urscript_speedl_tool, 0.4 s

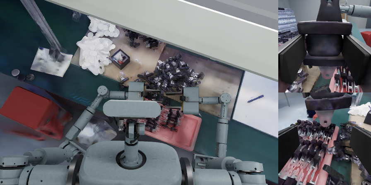R 177 1202 368, -95 31 9, 9 -1 100, 73. L 127 1146 374, 100 0 -4, -4 7 -100, 50. Camera 1339, 1 94 33, 100 -1 0

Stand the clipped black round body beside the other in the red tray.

speedl(in_tool([0.177, 0.064, -0.055, 0.56, -1.15, 0.71]), a=5) # right
rq_move(41) # right
speedl(in_tool([-0.039, 0.005, 0.001, -0.01, 0.00, 1.56]), a=5) # left
rq_move(230) # left
